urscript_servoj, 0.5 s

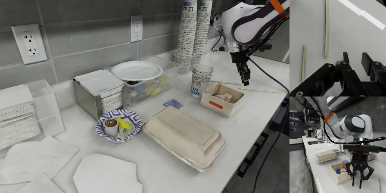R joints -35 17 2 -119 -25 119 -40, 383 -347 68, -41 -17 -90, -38 93 0, 28. Camera 405 528 422, 44 -72 -53, -84 -54 4
servoj([-0.6080, 0.2963, 0.0296, -2.0788, -0.4376, 2.0742, -0.6941])
rq_move(173)

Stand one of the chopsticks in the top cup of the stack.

servoj([-0.6719, 0.3067, -0.0489, -2.0705, -0.4630, 2.1265, -0.8135])
